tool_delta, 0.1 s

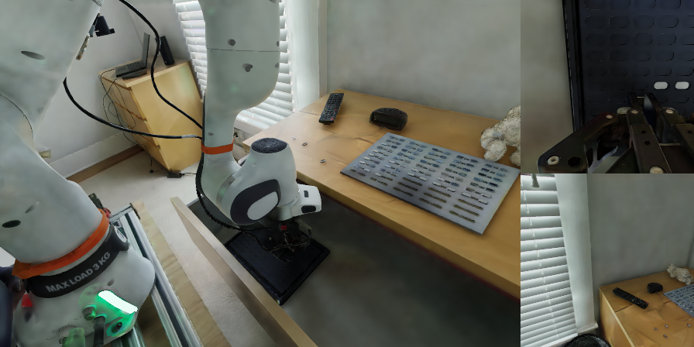R -11 597 426, 4 100 2, -67 1 74, 12. Camera 407, -10 60 79, 99 16 0

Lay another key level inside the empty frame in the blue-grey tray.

R507501455499503499501
